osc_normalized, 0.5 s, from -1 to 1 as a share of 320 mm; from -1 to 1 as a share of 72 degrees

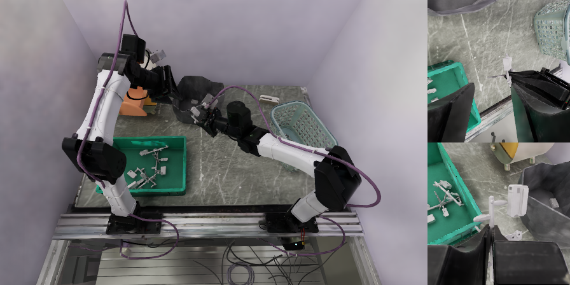R 336 60 225, 50 83 -26, 86 -49 13, 6. L 388 151 303, 40 -57 -72, -14 -81 57, 49. Camera -125 37 852, 51 -4 -86, -1 -100 4

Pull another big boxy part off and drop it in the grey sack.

[-0.003, 0.002, 0.000, 0.002, 0.002, 0.001, 1.00, -0.010, -0.029, -0.020, -0.008, 0.027, -0.002, -0.08]
